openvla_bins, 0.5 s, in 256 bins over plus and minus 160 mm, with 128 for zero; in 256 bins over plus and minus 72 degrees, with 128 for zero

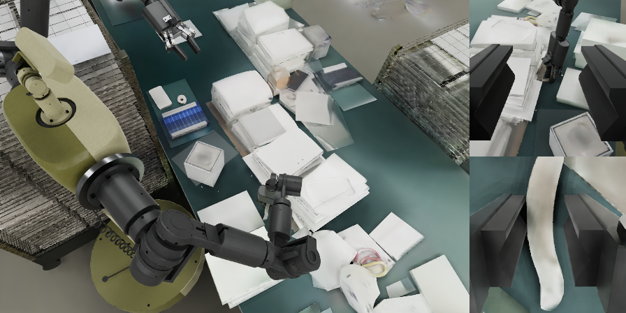R 145 209 1304, 6 37 93, 94 30 -18, 22. L -151 -352 1036, 62 79 2, -73 58 -37, 40. Camera 1235, 0 -52 -85

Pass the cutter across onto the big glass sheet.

120 92 56 125 122 141 0 128 128 128 128 128 128 140
